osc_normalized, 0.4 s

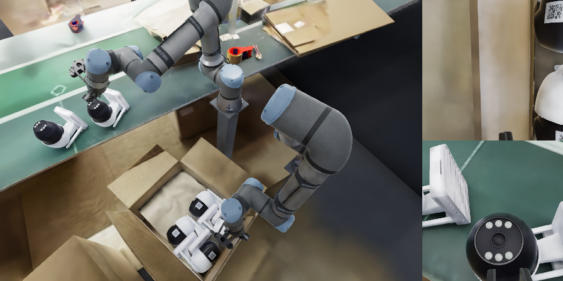R 581 -544 251, 17 -50 -85, -95 -32 0, 21. L 446 259 -110, -4 20 -98, 18 -96 -20, 0. Camera 656 313 995, -35 -40 -85, -75 66 0

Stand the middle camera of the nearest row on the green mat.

[0.000, 0.000, 0.000, 0.000, 0.000, 0.000, 0.50, -0.091, -0.605, -0.083, -0.181, 0.106, -0.016, 0.42]
